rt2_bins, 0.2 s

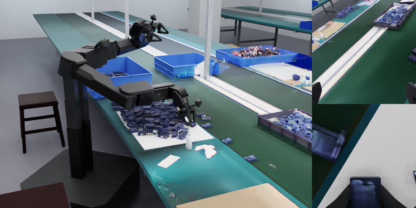R 632 -95 14, 47 -15 -87, -31 -95 0, 31. L 340 302 389, 94 0 -34, -10 -95 -30, 99. Camera 1035 -1729 733, -32 88 -34, 94 34 0

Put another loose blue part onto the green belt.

0 128 133 147 129 127 132 229 128 128 128 128 128 128 3
